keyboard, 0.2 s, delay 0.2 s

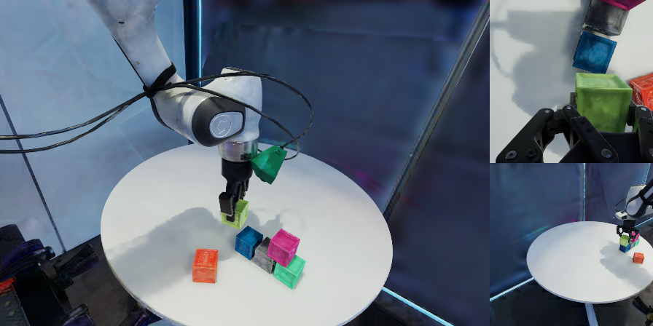R 9 391 455, 3 100 0, -36 1 -93, 54. Camera 509, 4 47 88, 100 -9 0

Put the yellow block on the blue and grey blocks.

> d15 f3 s6 e3 x41
